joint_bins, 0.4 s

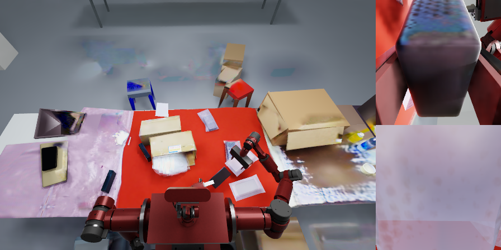R joints 154 -54 -131 -99 71 124 101, 400 -368 125, 0 0 -100, -80 -60 0, 91. L joints -69 -102 149 -100 -41 21 -16, 266 -167 101, 31 -95 -1, -16 -6 99, 34. Camera -90 -1 1381, 55 0 -83, -1 -100 0

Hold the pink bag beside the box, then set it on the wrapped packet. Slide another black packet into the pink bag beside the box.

128 128 128 128 128 128 128 193 105 135 130 138 92 133 113 27
